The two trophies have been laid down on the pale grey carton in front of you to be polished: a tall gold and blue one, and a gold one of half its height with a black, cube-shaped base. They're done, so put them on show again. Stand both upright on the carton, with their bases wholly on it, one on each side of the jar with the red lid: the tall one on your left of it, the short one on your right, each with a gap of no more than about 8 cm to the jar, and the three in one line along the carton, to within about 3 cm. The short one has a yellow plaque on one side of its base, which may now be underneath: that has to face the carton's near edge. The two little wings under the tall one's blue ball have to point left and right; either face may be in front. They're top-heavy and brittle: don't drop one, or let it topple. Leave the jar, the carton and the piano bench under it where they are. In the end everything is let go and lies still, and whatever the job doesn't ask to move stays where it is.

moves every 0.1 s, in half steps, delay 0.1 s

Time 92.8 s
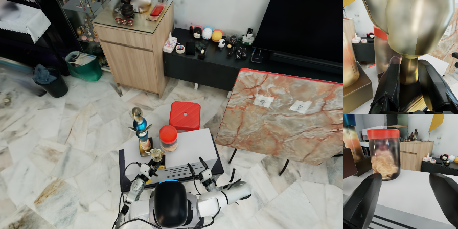C558 R529766343451495587587499549059e576737299 L483755345559497581581494441025e440766264

R545504481490504495494 L638532520497520503490
R533504483492504497500 L636536530498518507490
R520506490494502497500 L619532540500514508490
R513506493 L601530548501510510490
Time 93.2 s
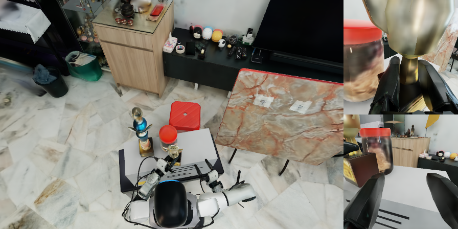C558 R536765341454499589589499546053e578732296 L505759351566497575575496434025e449771278

R507508493 L575526546501506510490
R506506495e505500487 L559516541502504509490
R506506495 L544508527503504506490
R507502499 L538500517504504504490
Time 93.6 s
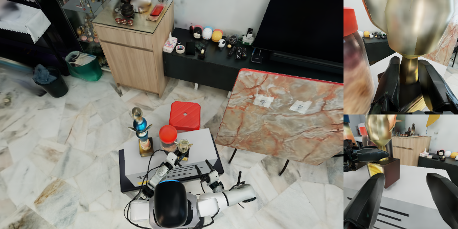C558 R537766340453501588588499547053e579732295 L515764360568502574574500432025e456772289

L528496504503504503490
R503504497 L524490497503506500490
R503504497 L522486491504506499490
L522486491504506499490
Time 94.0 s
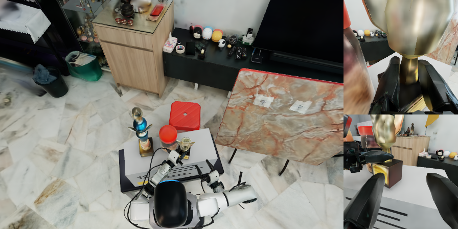C558 R537766340454501589589499546053e579732294 L517766362567504574574501433025e457771291

L522486491504506499490
L522484491504506499490
L516488494504504499490
L509492495
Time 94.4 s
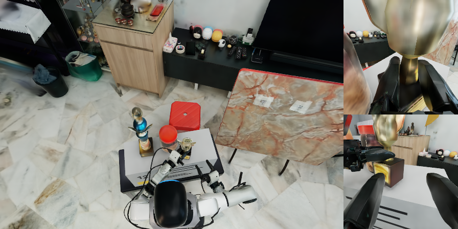C558 R537766340454501589589499546053e579732294 L518765362568503573573502432025e458771292

L506494497
L501494499
hold
hold
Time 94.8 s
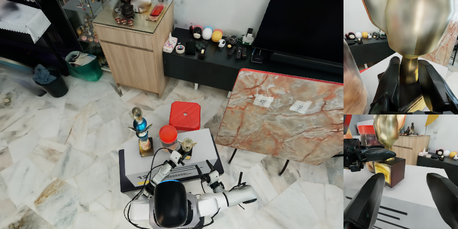C558 R537766340454501589589499546053e579732294 L519764361569502572572502431025e458771292

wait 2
L500504500
L500508500
L500510500
L500516500
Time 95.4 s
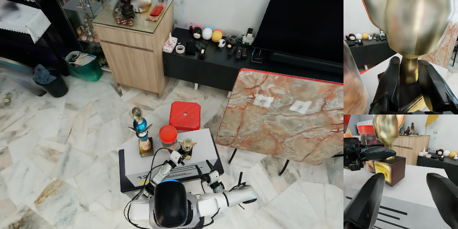C558 R537766340454501589589499546053e579732294 L519763361569501573573503431025e458771292

L500518500
L500516500
L499516499
L500516497
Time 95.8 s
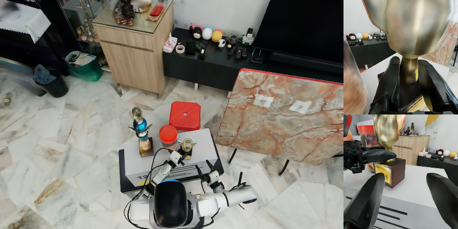C558 R537766340454501589589499546053e579732294 L519765361569501573573503431025e458771291

L500516497
L500518500
L500518500
L500518500
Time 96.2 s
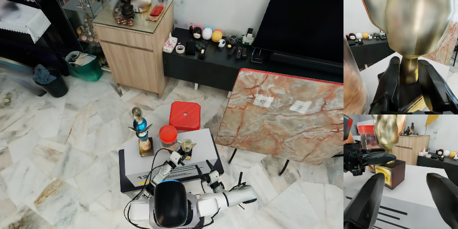C558 R537766340454501589589499546053e579732294 L519766361569501573573503431025e458771291

L500516497
L500516497
L500514497
L501518499
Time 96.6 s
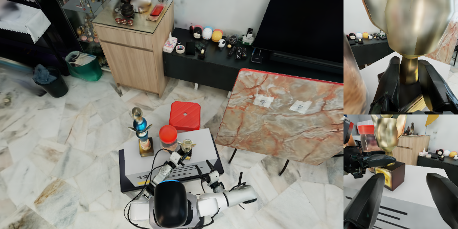C558 R537766340454501589589499546053e579732294 L519767361569500573573503432025e458771291

L501520499
L500522497
L500526497494500503490
L500528497494500503490
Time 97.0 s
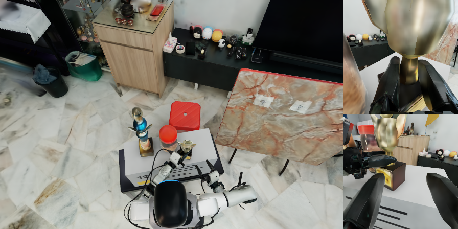C558 R537766340454501589589499546053e579732294 L519767361569498573573503431025e459771291

L500530497493500504490
L500530497493502504490
L500530497491502505490
L500530497491500505490
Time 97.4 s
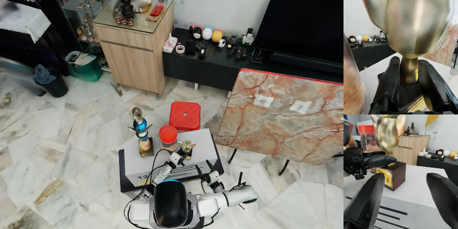C558 R537766340454501589589499546053e579732294 L519767361569496573573503431025e459772291

L499530499490500507490
L499530499490500507490
L499528496491500505490
L500500500500500500490
L500500500
L500502500
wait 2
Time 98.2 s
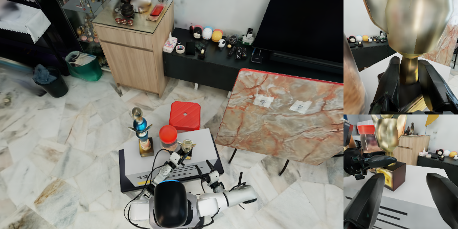C558 R537766340454501589589499546053e579732294 L519768362569496573573503431025e459772291

hold
L499502499499500501532
L500502500499500501532
L500500500500500500526
L497494500501500499507
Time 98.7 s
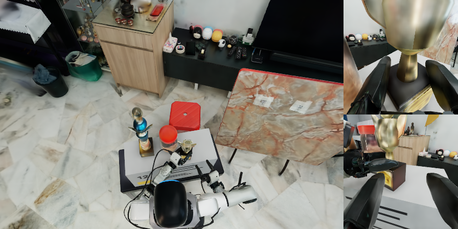C558 R537766340454501589589499546053e579732294 L520769361569498572572502431052e459772291

L497494500
L499496501
hold
L489496491
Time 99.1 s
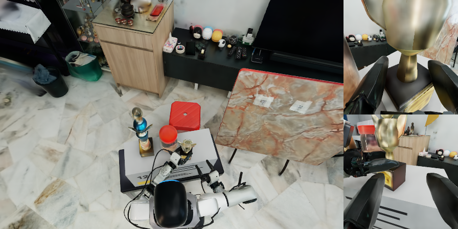C558 R537766340454501589589499546053e579732294 L519768361569498572572503431055e458772290

L480498481
L466498463
L457496453
R488502505500502500500 L443490444500504497500
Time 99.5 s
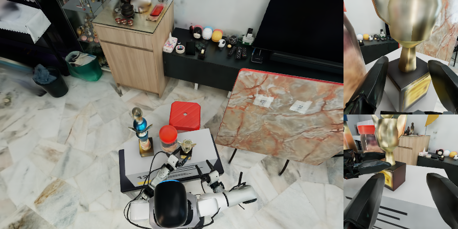C558 R537766340454501589589499546053e579732294 L515769357569498573573503432055e454772286

R477502510500506500500 L433486442500506497500
R462504518501510501500 L423482449502512496500
R452504525501510501500 L417476457503518494500
R448504526500512500500 L412474464503520494500
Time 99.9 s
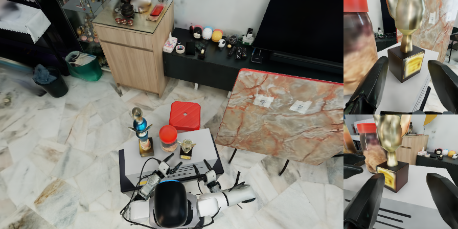C558 R533767342456501590590499544053e578734296 L503769347572499569569503428055e444769276

R449504528500512500500 L408476465502520496500
R455502522500512500500 L419478471502516493500
R462502521501510499500 L429480479503512494500e473472473
R474498516501508499500 L447488489502508496500
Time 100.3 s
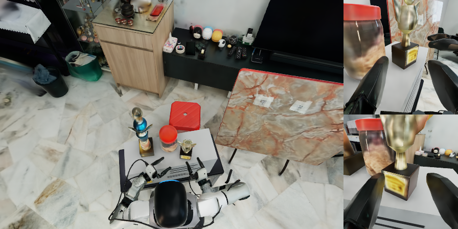C558 R524768345462502593593500538053e575740300 L489766340581498559559502419055e433762270

R480498513 L458492493
R488496508 L473496497
R491494505 L482500501
R496492504 L490502504
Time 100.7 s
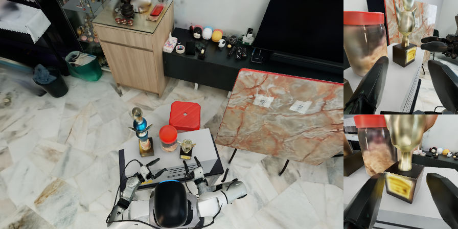C558 R521769347465503594594499535053e573742301 L484765338583496556556502417055e432760268

R496492504 L490504504
R494492503 L490502504
R494492503 L490502504
R497494503 L493502504
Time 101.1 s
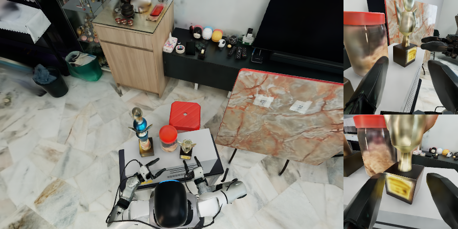C558 R521769347465502594594499535053e573742301 L483765339582496556557502418055e432760268

R499496501 L496502501
hold
hold
hold
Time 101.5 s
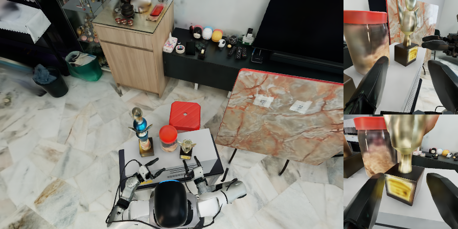C558 R521768347465502594594499535053e573742302 L483765339582496557557502418055e431760268

hold
R497500514501500501500
R495500529503500503500
R492502545
R494502549503502500500
R496504539
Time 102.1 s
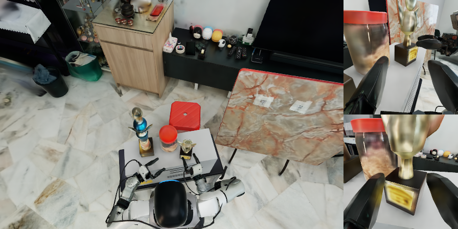C558 R519768352465500594594500535053e571743304 L483765339582496557557502418055e431760268

R496504534
R495502529
R493500528
R496500525
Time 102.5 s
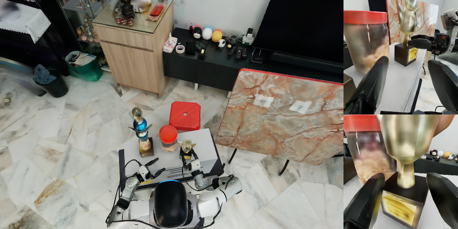C558 R518768358465499594594500535053e569744307 L483765339582496557557502418055e431760268

R498500521
R499500514
R498498513
R498498515
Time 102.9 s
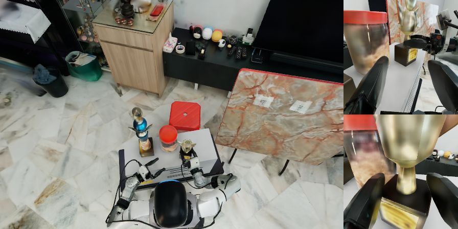C558 R517768361465500594594500535053e568744308 L483765339582496557557502418055e431760268

R498498518
R496500517
R497500511501500499460
R498502507501500499460
